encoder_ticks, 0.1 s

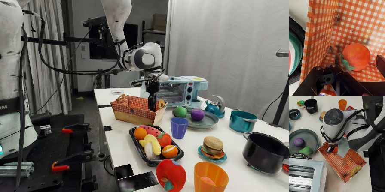R joints 34 32 -14 -124 2 155 52, 531 158 60, 2 -11 -99, 54 84 -8, 64. Camera 216 -486 349, 36 89 -27, 93 -36 5
2429,2411,1883,638,2070,3807,2638,64

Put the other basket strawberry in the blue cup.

2425,2418,1887,641,2073,3812,2634,64
